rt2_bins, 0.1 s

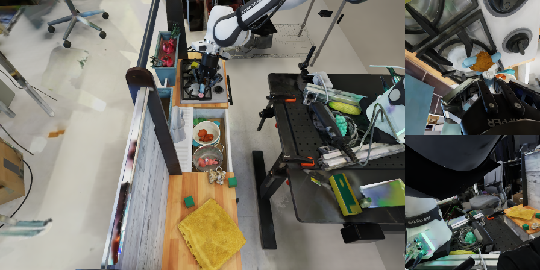R 626 -254 47, 20 46 -87, -91 41 1, 22. Camera 589 478 815, 3 -54 -84, -100 -5 0

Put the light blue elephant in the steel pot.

0 126 142 135 121 131 130 255
